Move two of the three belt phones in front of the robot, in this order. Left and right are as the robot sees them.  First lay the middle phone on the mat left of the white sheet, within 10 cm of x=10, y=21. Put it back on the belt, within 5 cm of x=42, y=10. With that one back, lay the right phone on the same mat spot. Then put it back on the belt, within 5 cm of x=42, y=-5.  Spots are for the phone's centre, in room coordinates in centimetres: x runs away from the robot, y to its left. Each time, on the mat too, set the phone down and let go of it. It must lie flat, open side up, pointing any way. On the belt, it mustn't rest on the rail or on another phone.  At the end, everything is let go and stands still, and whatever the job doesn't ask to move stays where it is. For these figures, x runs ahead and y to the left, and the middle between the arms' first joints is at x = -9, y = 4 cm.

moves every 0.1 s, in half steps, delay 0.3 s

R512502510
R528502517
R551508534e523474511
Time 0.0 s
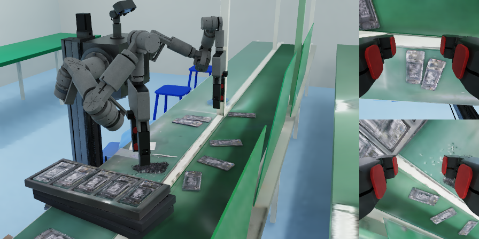C520 R461667613500600503471497596106e431604575 L555677809502600500468501405106e537614853

R569512547e535468519
R587514562
R598516570
R602516573499514498500
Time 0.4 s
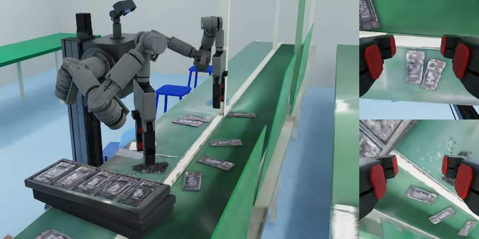C520 R467668619499600503471497596106e435602578 L555677809502600500468501405106e537613853

R600514574499530498500e567480565
R585512562499558498500e551482558
R569508549500578500500
R555504539502586499500
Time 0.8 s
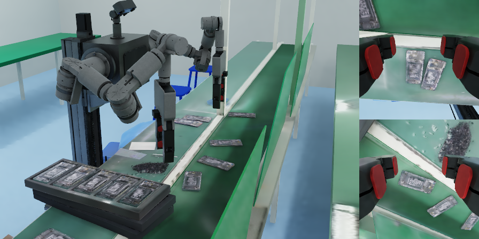C520 R486673633499600503478497598106e449600589 L555677809502600500468501405106e537614853

R547504534500586500500
R543504529500588500500
R543504529499588498500
R541504530499586496500
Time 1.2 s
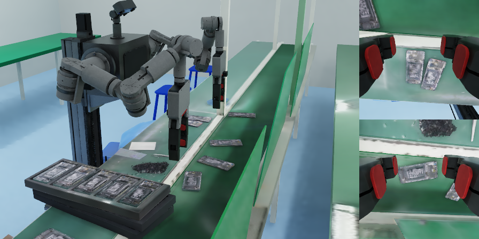C520 R499675643499600503534497594106e458597599 L555677809502600500468501405106e537614853

R541502530498586494500
R540502528497586492500
R543502529498586490500e520510544
R543502529500586489500e518514542
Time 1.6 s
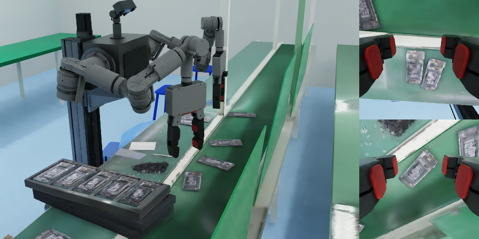C520 R506677649501600502584498554106e462597606 L555677809502600500468501405106e537614853

R541504530500586489500
R540504528500586489500
R541504530501586487500
R541502530503586486500
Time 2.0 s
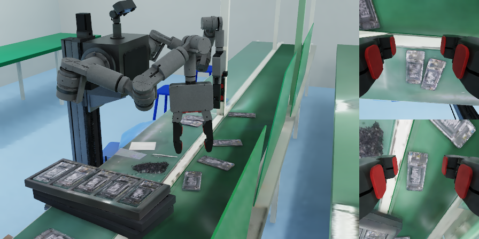C520 R515678654506600497599493492106e466599615 L555677809502600500468501405106e537614853

R541502530505584485500
R541502530506584483500
R541502532506586483500
R541502530508586482500
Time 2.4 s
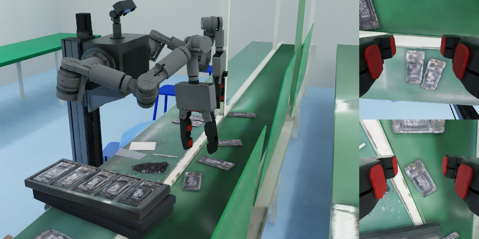C520 R522680660511599492574487434106e469600624 L555677809502600500468501405106e537614853

R541502530508584480500e508492538
R543504531509584479500e505488537
R545504535511584477500
R555514539512582474500
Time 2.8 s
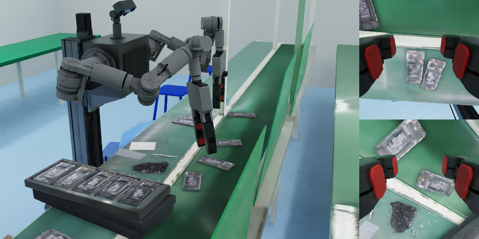C520 R529682665516598488518485403106e471601633 L555677809502600500468501405106e537614853

R562526547512578474500
R551544539508550482500e501454538
R539554530505524490500
R519546516503510497500
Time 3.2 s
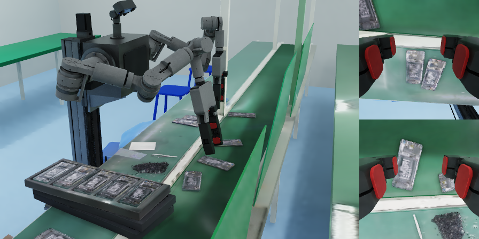C520 R539685672523596482456494410106e472599642 L555677809502600500468501405106e537614853

R509530507
R504512505e501520497
R504502505e501514497
R503498503
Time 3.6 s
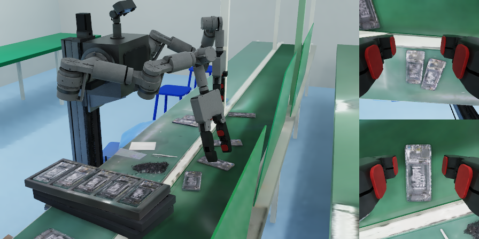C520 R545696676525595480440499420106e472593647 L555677809502600500468501405106e537614853

R503496503
R504494505
R504494505
R503496503e501508497
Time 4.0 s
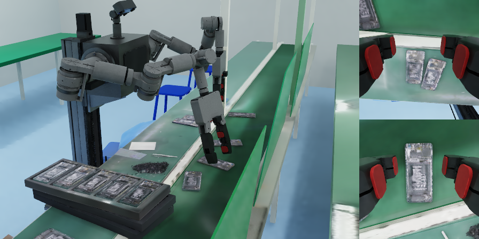C520 R545697677525595481440499420106e472594647 L555677809502600500468501405106e537614853

Re501510497
hold
hold
Re501510497
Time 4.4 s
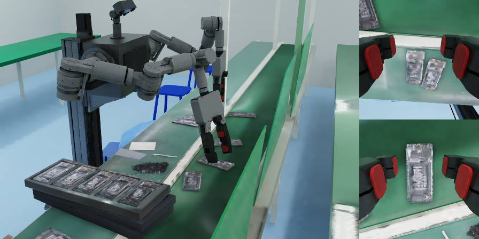C520 R545697677525595481440499420106e472594647 L555677809502600500468501405106e537614853

Re501512497
Re501510497
R498512501500498500500
R496522501
R494522502
R497518503e500540500
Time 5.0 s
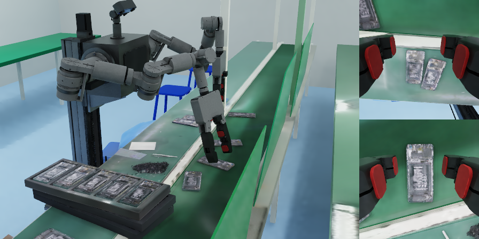C520 R545697677525595481441500420106e472594647 L555677809502600500468501405106e537614853

R499512503e500536500
R499508498
R499506498e499516498
R500506500e499516498
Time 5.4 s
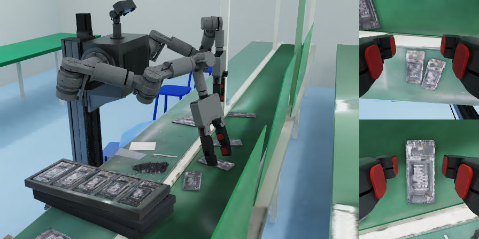C520 R545701677526595481441500419106e472599647 L555677809502600500468501405106e537614853

R500506500
R500506500
Re499514498
Re499514498
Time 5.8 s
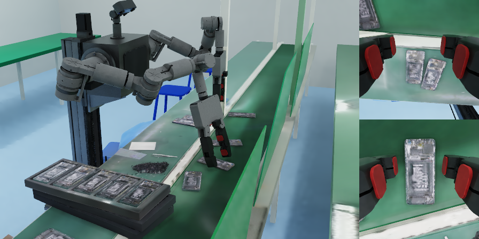C520 R545702677526595481441500419106e472601647 L555677809502600500468501405106e537614853

Re499512498
Re499510498
Re499510498
R496502501
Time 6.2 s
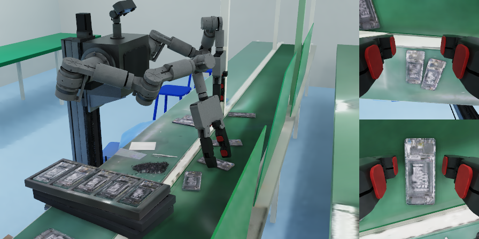C520 R545703677525595481441500419106e472601647 L555677809502600500468501405106e537614853

R493506505500498500500
R491506505
R491506505e498524501
R491506505e499524503
R491508503
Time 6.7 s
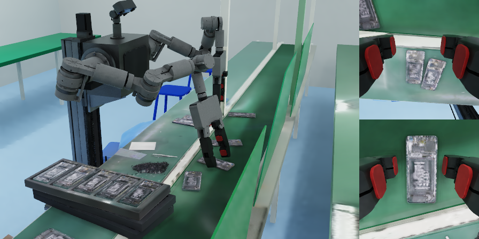C520 R544703679526595482442500419106e472602647 L555677809502600500468501405106e537614853

R493508505500500500460
R498506501500500500460
R496502501500502500460
R497502499500502500460
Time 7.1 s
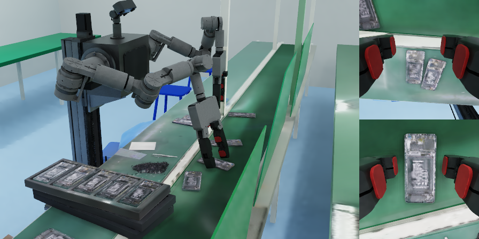C520 R543704679526595481442500418088e472605646 L555677809502600500468501405106e537614853

R500500500500500500460
R500500500500500500460e498512501
R500500500500500500460e498512501
R500500500500500500460
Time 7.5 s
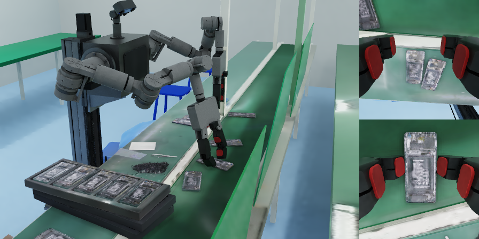C520 R542705679526595481441500419054e471606646 L555677809502600500468501405106e537614853

R499500498500500500460
hold
hold
R500484500
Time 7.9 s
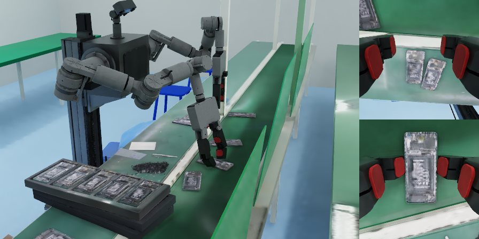C520 R542705679526595481442500419053e471606646 L555677809502600500468501405106e537614853

R500470500
R490448514500496500490
R477434530500492500490
R458448554500472500490
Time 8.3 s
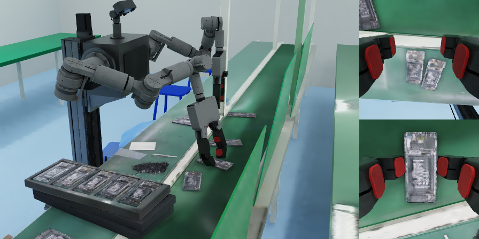C520 R542703679526595481441499419053e471605646 L555677809502600500468501405106e537614853

R442470568500456500490
R444490563500448500490e498550482
R453498551500446500490e495562481
R460502547500446500490
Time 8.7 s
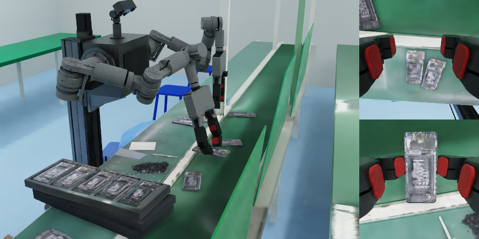C520 R536692688529595485453500411053e472600645 L555677809502600500468501405106e537614853

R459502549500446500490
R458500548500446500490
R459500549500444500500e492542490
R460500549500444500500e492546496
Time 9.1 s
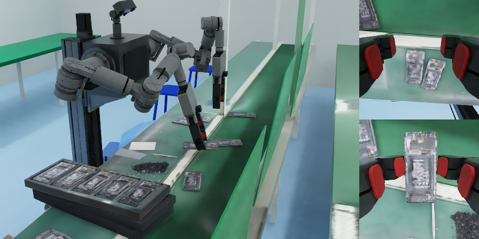C520 R525691699532595497492500400028e471609641 L555677809502600500468501405106e537614853

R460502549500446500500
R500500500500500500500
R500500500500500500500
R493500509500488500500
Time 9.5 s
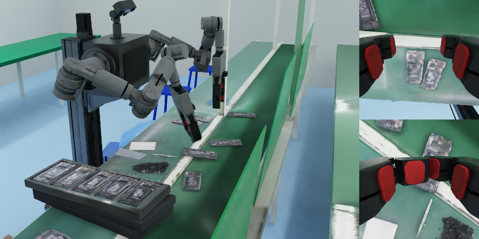C520 R517692710530595510533499406001e470614638 L555677809502600500468501405106e537614853

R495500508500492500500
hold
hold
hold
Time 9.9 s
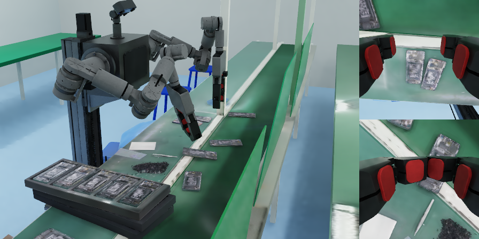C520 R516691711529595512538500407001e470615638 L555677809502600500468501405106e537614853

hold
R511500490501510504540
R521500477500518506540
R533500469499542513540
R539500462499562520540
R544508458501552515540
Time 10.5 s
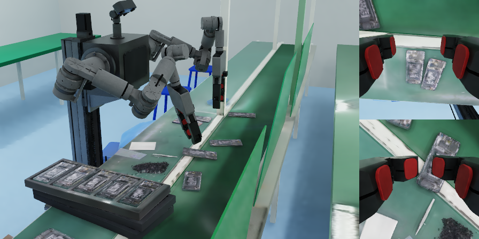C520 R517692710528595511534501406026e470614639 L555677809502600500468501405106e537614853

R549518454505538507534
R534526470503518501524
R516532486500504500510
R505520496
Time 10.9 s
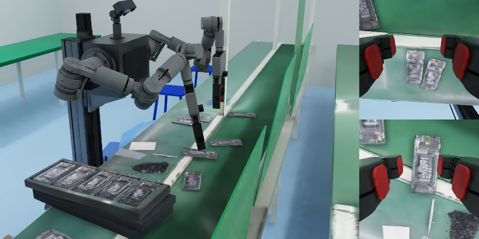C520 R525693702520598502499502400092e471609645 L555677809502600500468501405106e537614853

R500506500
hold
hold
R501508497
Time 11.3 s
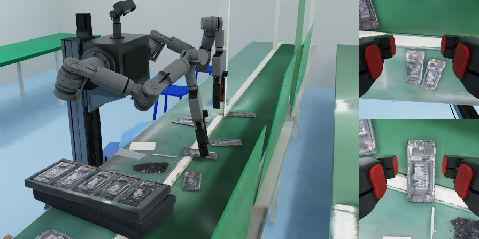C520 R529697699520598502493504400106e471611643 L555677809502600500468501405106e537614853

R502518495
R502518495502502499500
R502516495
R499510496
R496506500
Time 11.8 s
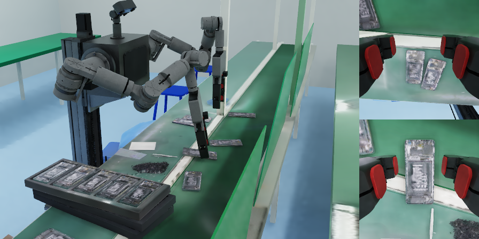C520 R529700698520598502493504400106e470612643 L555677809502600500468501405106e537614853

R492504501
R490506502
R488506502
R487504500
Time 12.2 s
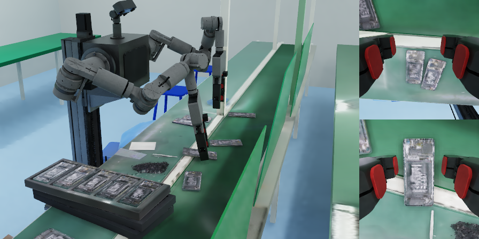C520 R529701698520598503492504400106e470614641 L555677809502600500468501405106e537614853

R491504499500500500460
R497506499500500500460
R500506500500500500460
R500504500500500500460
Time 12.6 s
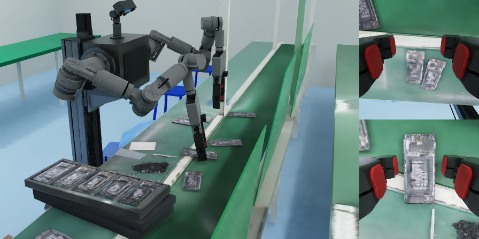C520 R527702698520598503492505400092e470616640 L555677809502600500468501405106e537614853

R500502500500500500460
R500500500500500500460
R500500500500500500460
hold
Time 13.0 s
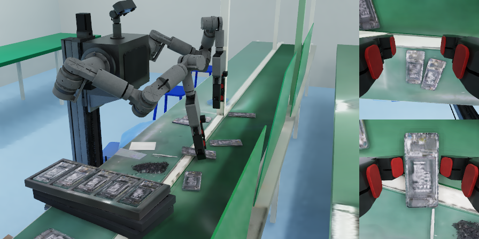C520 R526703698520598503492504400054e470616640 L555677809502600500468501405106e537614853

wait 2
R498484501
R499466503
R485450518498494501490
R471440538499488498490
R459456556499468496490
R450478561499450496490
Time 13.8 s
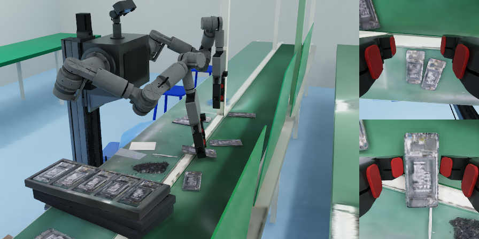C520 R526699698520598501493503400054e470614641 L555677809502600500468501405106e537614853

R450492561500444496490
R454500555500444496490
R457502552500444496490
R460500553500444496490
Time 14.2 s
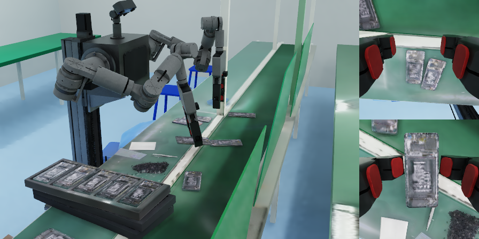C520 R518691710522597507519503402054e471611644 L555677809502600500468501405106e537614853

R460500553500444496490
R458500554502444495490e496520508
R457500552503444497490e495522510
R457502552503444497490
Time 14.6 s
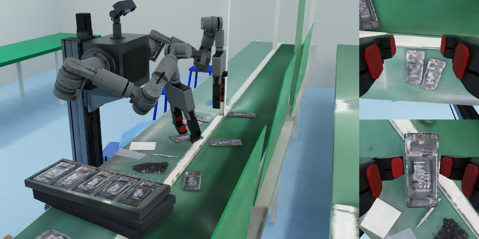C520 R509691720520597516557502418054e470614643 L555677809502600500468501405106e537614853

R456500555503444497490
R455500557503444497490
R453514562504452499490
R448528568504460499490
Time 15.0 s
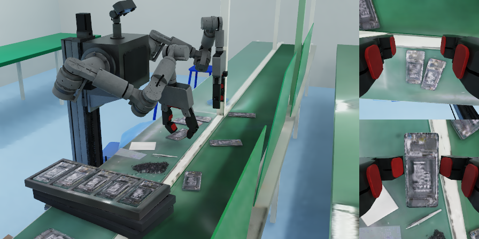C520 R500691731514596525586501449054e470616645 L555677809502600500468501405106e537614853

R462540546502478499490
R481548524502492499490
R492536512
R497520503
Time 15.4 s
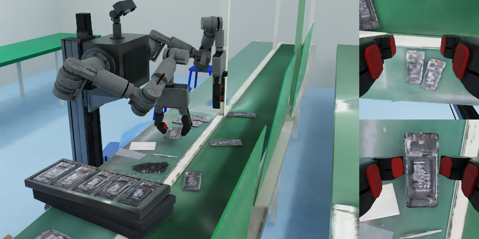C520 R490696744506595531598501479054e470616648 L555677809502600500468501405106e537614853

R500510500
R500508500
R500504500
hold
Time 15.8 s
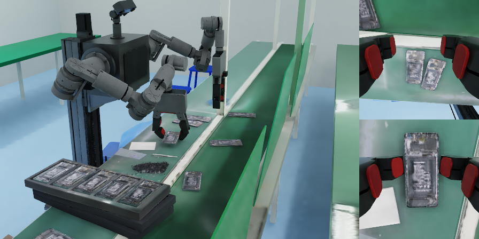C520 R488702745505595531598501480054e469621649 L555677809502600500468501405106e537614853

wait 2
R500494500500500500514
R500488500500500500509
R500484500500500500536
R500484500500500500536
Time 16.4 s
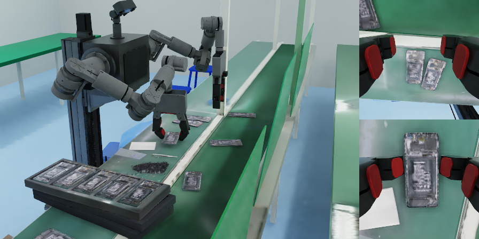C520 R488703745505595531598501480054e468621649 L555677809502600500468501405106e537614853

R500484504500500500534
R501482508500500500529
R501486508500500500510
R501488508
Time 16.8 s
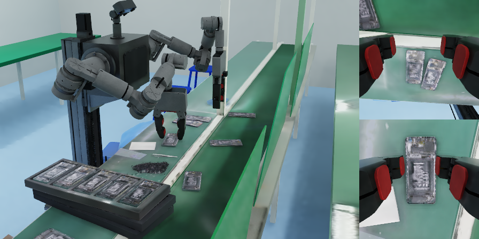C520 R489700746506595531598500481089e469618648 L555677809502600500468501405106e537614853

R502494506
hold
hold
hold
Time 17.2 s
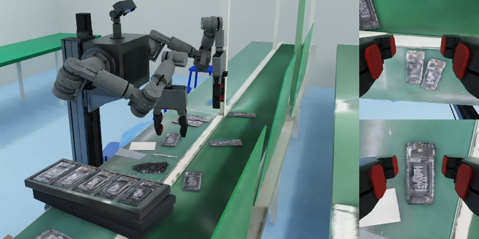C520 R489697747506594533598500481106e470616648 L555677809502600500468501405106e537614853

hold
R499508498500500500500
R500518494
R497518492
R500514494
R499510496e493526509
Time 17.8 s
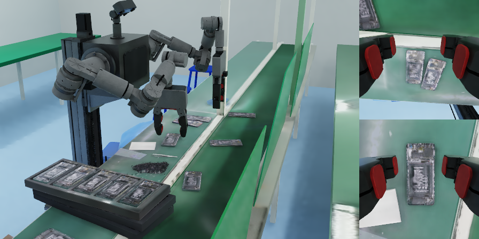C520 R489697747505594533598501481106e470617648 L555677809502600500468501405106e537614853

R498508494e491528510
R499508492
R498506490
R498506488
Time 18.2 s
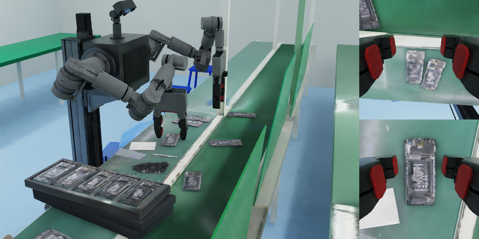C520 R488701746505594533598501481106e468621648 L555677809502600500468501405106e537614853

R500506487e491526505
R499506492498500501460e489528510
R499508496498500501460
R499506498500500500460
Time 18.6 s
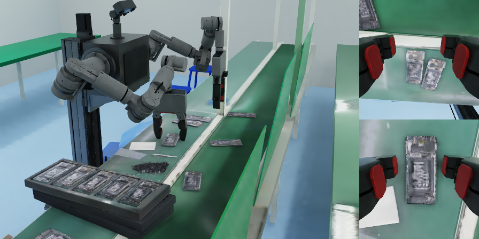C520 R488701745506594534598501482106e468624647 L555677809502600500468501405106e537614853

R499504498500500500460
R504502499500500500460e496508506
R504498499500500500460e496508508
R501500497500500500460
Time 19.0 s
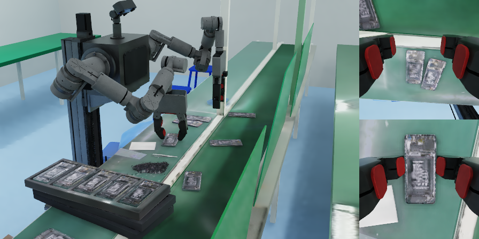C520 R488702744506594534598501482057e466627648 L555677809502600500468501405106e537614853

R500500500500500500460
R500500500500500500460
hold
R500496500
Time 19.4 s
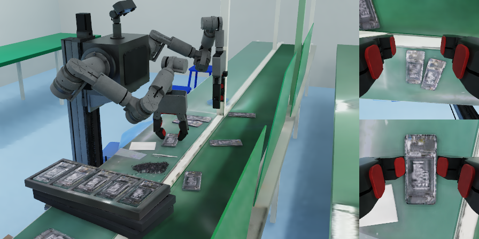C520 R488702744505594533598501482051e466628649 L555677809502600500468501405106e537614853

R500488500
R499482498
R500478500
R500486500
R500494500
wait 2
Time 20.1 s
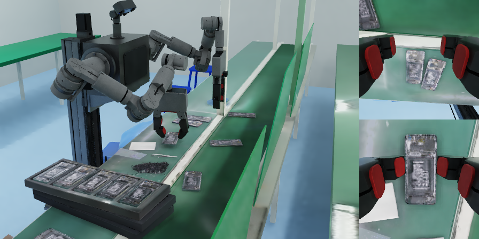C520 R489699743506594533598501482051e467625648 L555677809502600500468501405106e537614853

hold
R503486497
R507472495
R535470479
R561474463500502500490
R584484450500520500490
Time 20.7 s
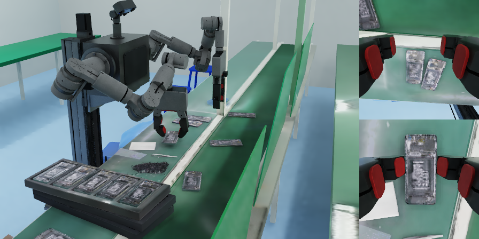C520 R489697742505594533598501482051e468623647 L555677809502600500468501405106e537614853

R594494442498534501490
R590498443498546501490
R584500450500554500490
R578500452500556500490
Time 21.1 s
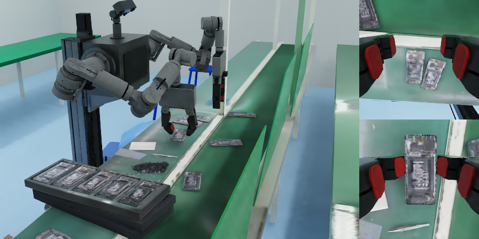C520 R502692735508594532596501473051e469618644 L555677809502600500468501405106e537614853

R576500453500554500490
R577498455500554500490
R577500455500554500490
R577498455500554500490
